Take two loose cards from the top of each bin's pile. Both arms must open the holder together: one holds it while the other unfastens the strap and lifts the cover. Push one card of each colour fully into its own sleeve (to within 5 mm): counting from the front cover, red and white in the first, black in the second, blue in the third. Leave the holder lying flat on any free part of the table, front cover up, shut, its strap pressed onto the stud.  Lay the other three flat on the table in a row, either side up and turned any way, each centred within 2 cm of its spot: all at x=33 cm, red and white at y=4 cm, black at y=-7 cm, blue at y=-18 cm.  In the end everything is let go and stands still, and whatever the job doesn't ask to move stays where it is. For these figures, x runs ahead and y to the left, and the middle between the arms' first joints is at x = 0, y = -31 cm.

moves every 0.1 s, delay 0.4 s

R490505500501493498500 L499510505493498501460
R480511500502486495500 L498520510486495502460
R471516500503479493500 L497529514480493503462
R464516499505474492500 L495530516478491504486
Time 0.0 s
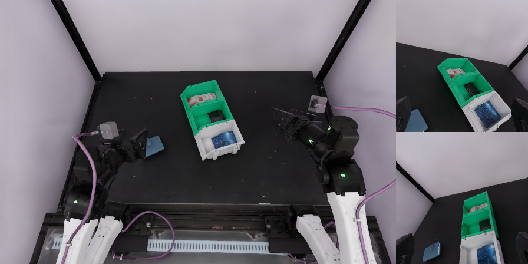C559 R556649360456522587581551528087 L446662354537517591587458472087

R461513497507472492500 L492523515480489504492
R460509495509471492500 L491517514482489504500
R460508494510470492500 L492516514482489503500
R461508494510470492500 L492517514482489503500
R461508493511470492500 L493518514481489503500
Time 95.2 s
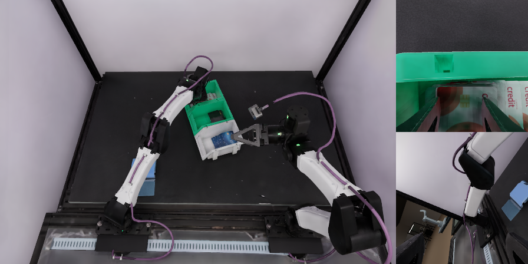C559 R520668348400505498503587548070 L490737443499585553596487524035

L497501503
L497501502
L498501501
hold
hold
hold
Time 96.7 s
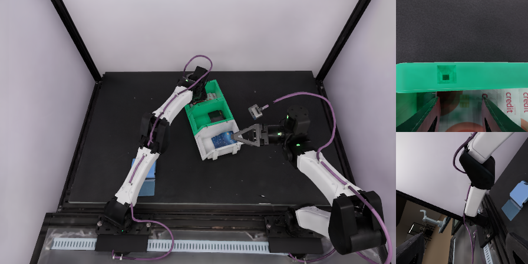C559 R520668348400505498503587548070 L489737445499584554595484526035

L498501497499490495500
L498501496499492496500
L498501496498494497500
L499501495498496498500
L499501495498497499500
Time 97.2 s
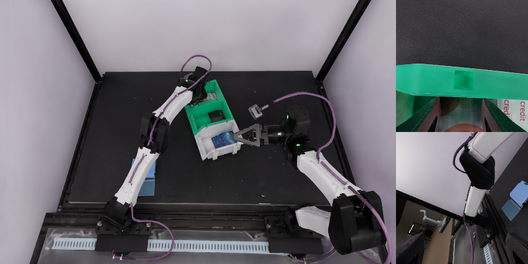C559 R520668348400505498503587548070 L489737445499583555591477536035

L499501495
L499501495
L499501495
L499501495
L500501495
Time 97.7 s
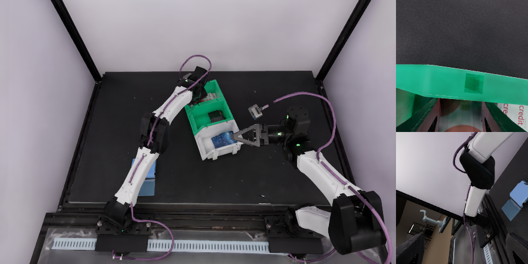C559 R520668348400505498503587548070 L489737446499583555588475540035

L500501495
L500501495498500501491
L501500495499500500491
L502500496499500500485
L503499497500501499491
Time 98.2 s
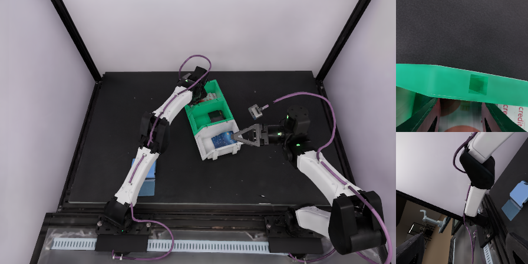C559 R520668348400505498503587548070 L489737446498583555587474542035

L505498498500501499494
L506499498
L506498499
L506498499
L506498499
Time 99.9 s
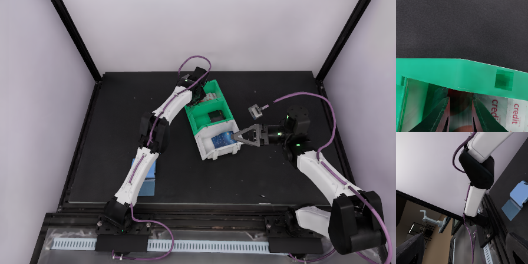C559 R520667348400505498503587548070 L487737444495585553587477544018

L509497503502503499500
L509497503502503499500
L508497503502503499500
L508497502502502499500
L507497502
L506497502
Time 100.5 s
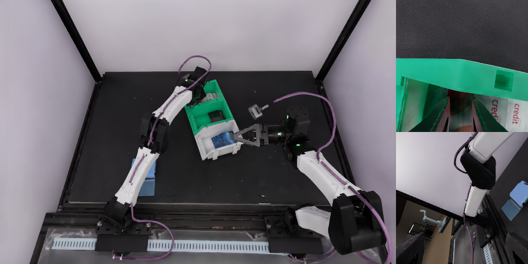C559 R520667348400505498503587548070 L487738444495585553587478544018

L506498501
L502499500
hold
hold
hold
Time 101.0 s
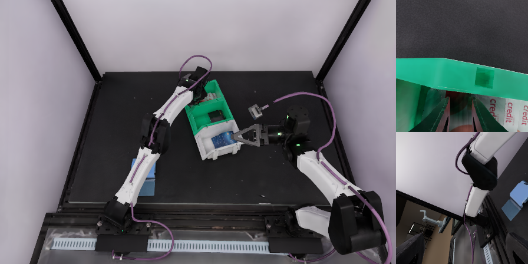C559 R520667348400505498503587548070 L488737445496584554588477542018

hold
L499500500500501500500
L498501501
L498501500499504502500
L498501500499506504500
L498501500499508505500
L499501500499508506500
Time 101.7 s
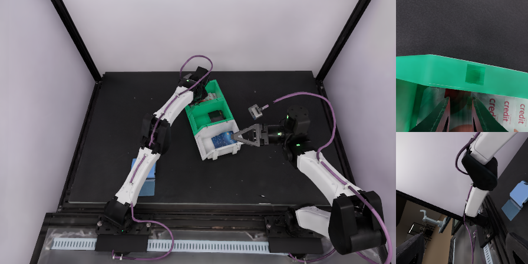C559 R520667348400505498503587548070 L489737445497584555588476542018

L498501500499507505506
L498501499499505504506
L497501498499503502511
L496501498498501501507
L496501498498500501505
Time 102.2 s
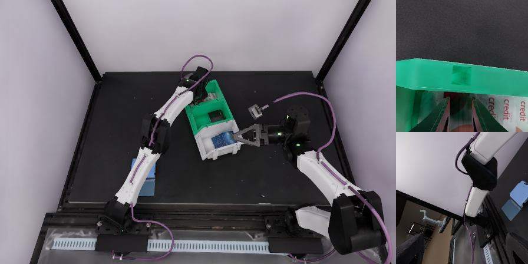C559 R520667348400505498503587548070 L490737445497583555591479535019

L496501497
L496501498
L495501498
L496501498
L496501499
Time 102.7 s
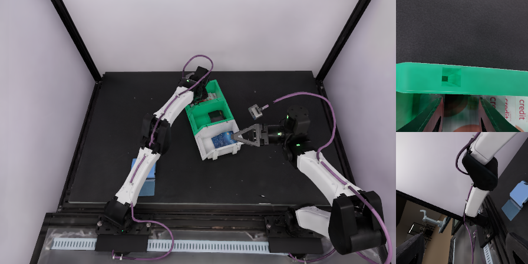C559 R520667348400505498503587548070 L490737446498583555593480532030

L496501500
L496501501
L496501501
L496501501
L497501501
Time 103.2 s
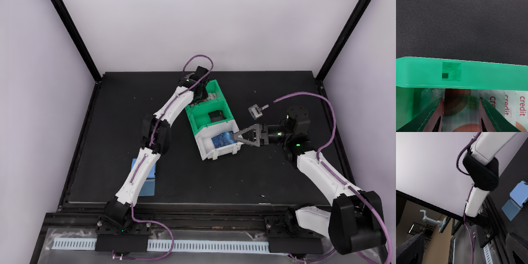C559 R520667348400505498503587548070 L490737445499584554593481532030

L498501500
hold
hold
hold
L498501500500499500506
L498501500500499500506
L498502500
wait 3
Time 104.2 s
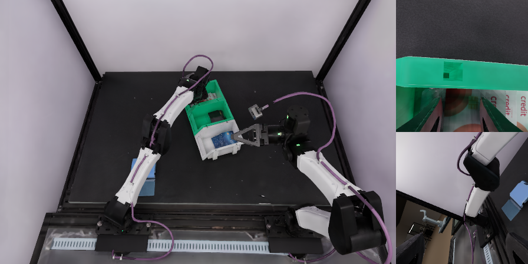C559 R520667348400505498503587548070 L490737445498584554593482532034

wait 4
L501502499500497497500
L501502499500495496500
L500502499500493495500
L500502499500491494500
L500502499500492493500
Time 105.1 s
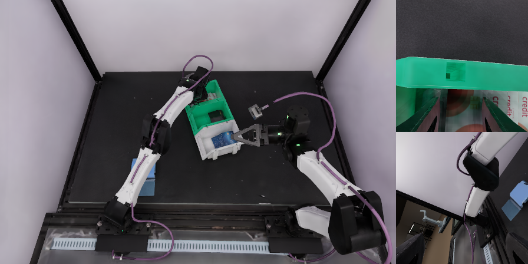C559 R520667348400505498503587548070 L490737445498584554593482532036

L500503499501494493500
L500502499501495493500
L500502500501496493500
L500501501502497493500
L499503499501497493500
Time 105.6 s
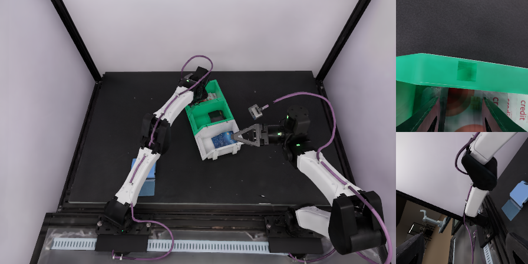C559 R520667348400505498503587548070 L490737445498584555590477538036

L500502499501497492500
L501501500501497492500
L501501499499498493500
L501501498499499494500
L502501497498499495500
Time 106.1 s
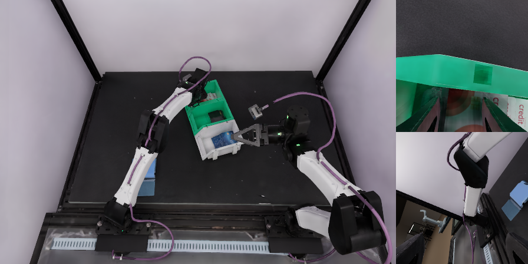C559 R520667348400505498503587548070 L489737445500582558587472540036

L501501497498499495500
L501501497498500495500
L502501497498500495500
L502501497498500495500
L502502497497500496500
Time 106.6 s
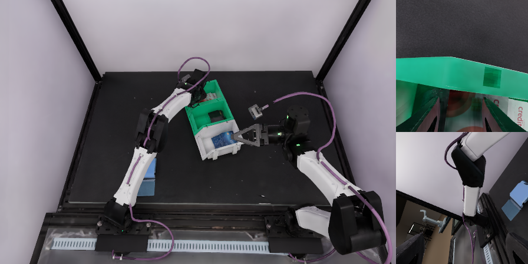C559 R520667348400505498503587548070 L489737446501581559586469541036

L502501497498500496500
L501501498498500495500
L501500498499501494500
L501500499499501493500
L501499499500501493500
L501499499499501494500
L501500499499501494500
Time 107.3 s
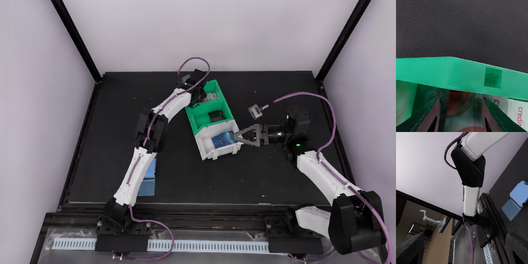C559 R520667348400505498503587548070 L489737446501581559585469541036

L501500499499501495500
L500500499499501495500
L500500499498501495500
L500500499498501495500
L500500499498501495500
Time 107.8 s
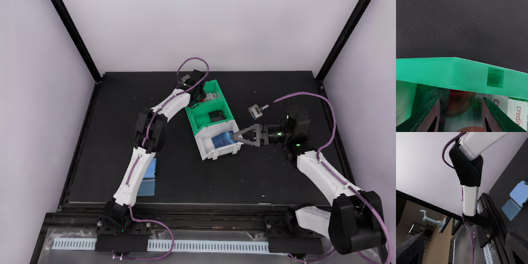C559 R520667348400505498503587548070 L489737446503580560585466541036

L500499499498501495500
L500498498498501495500
L502498499498502496506
L503498499498503497505
L504498499497503499509
L503498499497504500506
L504497500497505501510
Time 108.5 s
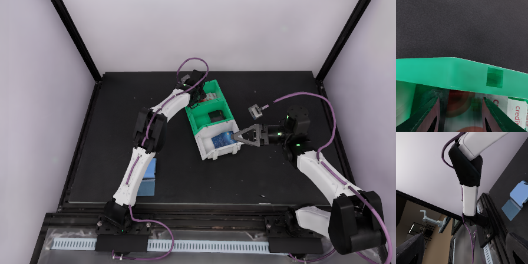C559 R520667348400505498503587548070 L489737446504580561585465540037

L503499500498505503506
L504499500498505503509
L503499500498505504506
L504499500499505504510
L503499500499505504506
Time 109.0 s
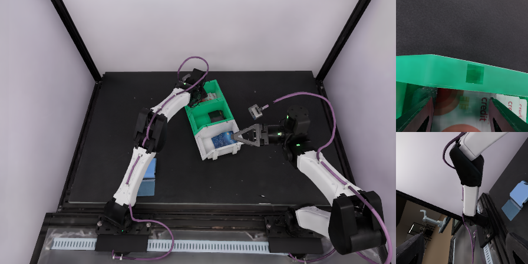C559 R520667348400505498503587548070 L491736446507580559585465538049

L502499500499504504500
L500499500499502503500
hold
hold
hold
